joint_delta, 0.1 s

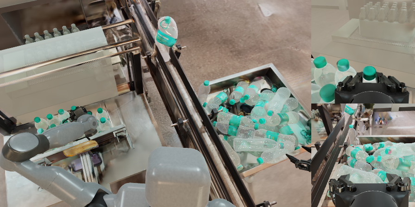R joints 24 -39 -38 91 56 -32 -80, 287 -575 306, 71 39 -59, 47 -88 -3, 89. L joints 104 34 -43 -108 -139 -21 -55, 553 518 106, 62 56 -55, 67 -74 -1, 30. Camera -127 5 1296, 53 3 -85, 6 -100 0

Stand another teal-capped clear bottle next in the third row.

L506496504496507488501470
